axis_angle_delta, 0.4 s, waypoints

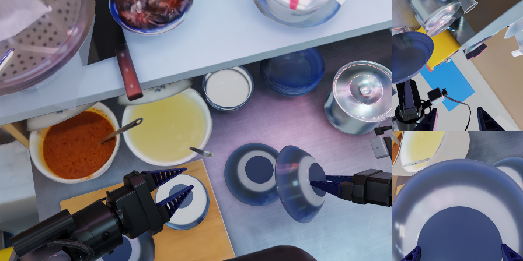R 276 -285 224, 54 62 -56, 14 -73 -67, 70. L 333 -3 299, 34 -90 -27, 81 14 56, 36. Camera 124 31 1084, 36 -10 -93, -26 -96 0

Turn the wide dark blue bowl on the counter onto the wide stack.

right position: 6.6 4.4 6.5; rotation: 0.97 -0.18 -0.13 26.7; gripper: 4.3
left position: -2.0 -7.6 2.0; rotation: -0.78 0.62 0.01 19.0; gripper: 3.6
